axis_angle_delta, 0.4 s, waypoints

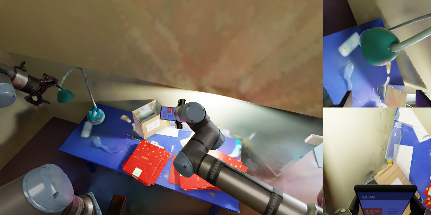R 574 23 350, 61 19 -77, -79 0 -62, 74. L 512 627 456, 46 -17 -87, 74 -47 49, 88. Camera -20 13 1039, 67 11 -73, 16 -99 0

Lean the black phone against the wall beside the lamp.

right position: 0.0 0.0 0.0; gripper: 3.4
left position: 8.1 -15.0 -4.5; rotation: -0.08 0.40 0.91 8.0; gripper: 8.7
